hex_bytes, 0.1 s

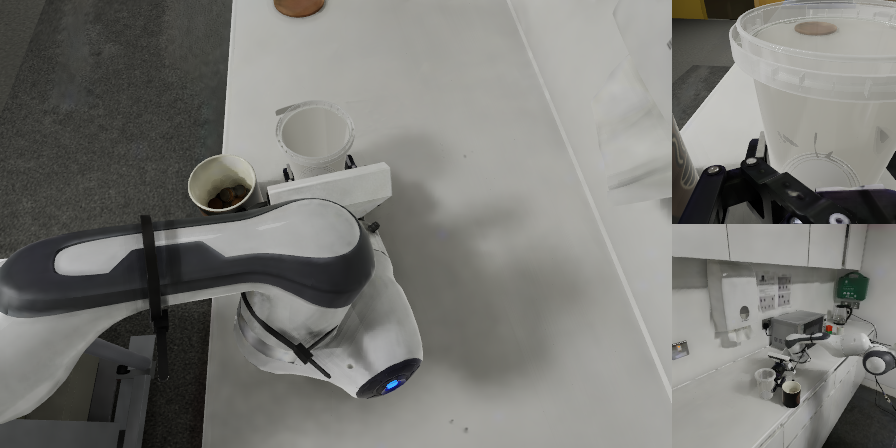R -31 501 356, -23 29 93, 97 0 24, 81. Camera 546, 0 89 45, 100 0 0

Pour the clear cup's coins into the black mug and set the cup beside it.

81780D7F57FF8097FD000
